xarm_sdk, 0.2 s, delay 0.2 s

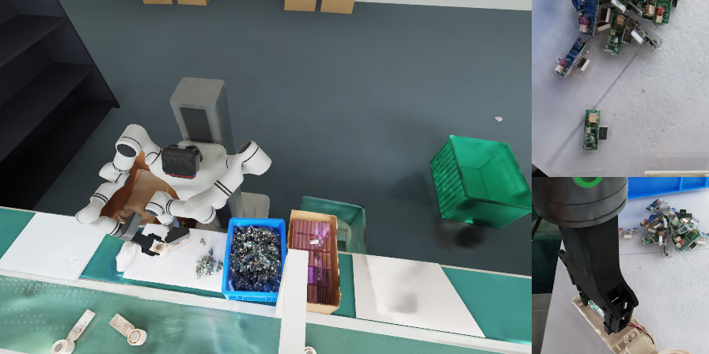R 229 -191 81, 0 60 -80, 100 0 0, 52. L 163 -110 64, -1 0 -100, 61 -79 -1, 37. Camera 567 354 1197, -58 -8 -81, -14 99 0
right.set_servo_cartesian([228.8, -191.3, 81.4, -180.0, -36.6, 89.7])
right.set_gripper_position(707)
left.set_servo_cartesian([162.7, -109.8, 63.5, -179.7, 0.2, 37.7])
left.set_gripper_position(508)

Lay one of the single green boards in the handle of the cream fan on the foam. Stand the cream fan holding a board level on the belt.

right.set_servo_cartesian([228.8, -193.2, 80.2, -179.9, -36.2, 89.6])
right.set_gripper_position(154)
left.set_servo_cartesian([165.2, -112.1, 62.9, -180.2, 0.0, 38.2])
left.set_gripper_position(714)
